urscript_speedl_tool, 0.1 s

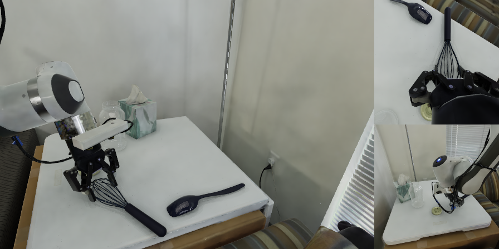R -198 456 487, 34 91 -22, -55 0 -84, 67. Camera 477, 3 44 90, 100 -6 0

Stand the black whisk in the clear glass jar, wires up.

speedl(in_tool([0.035, -0.052, -0.206, 0.12, -0.17, 0.36]), a=5)
rq_move(179)
